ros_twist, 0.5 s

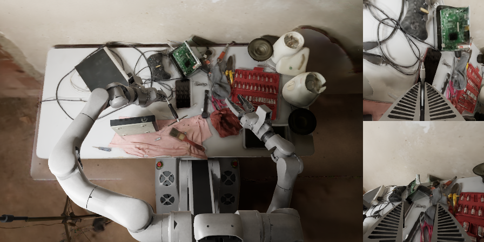R 528 -145 169, 80 49 -36, 34 -85 -40, 64. L 558 181 119, 26 -50 -82, 35 -75 57, 5. Camera 96 97 1406, 26 0 -97, 0 -100 0

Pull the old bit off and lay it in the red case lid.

right_twist: {linear: {x: 0.027, y: 0.107, z: -0.001}, angular: {x: 0.12, y: 0.24, z: 0.10}}
right_gripper: {position: 0.031}
left_twist: {linear: {x: -0.014, y: -0.035, z: 0.017}, angular: {x: -0.16, y: -0.15, z: -0.24}}
left_gripper: {position: 0.000}
